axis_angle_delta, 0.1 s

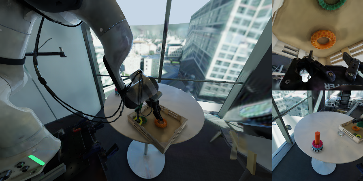R 613 -198 71, 37 -35 -86, 72 69 3, 88. Camera 202 -441 502, 55 69 -47, 78 -63 0

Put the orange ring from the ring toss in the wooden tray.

position: -2.6 1.1 4.7; rotation: -0.33 0.92 -0.22 1.8
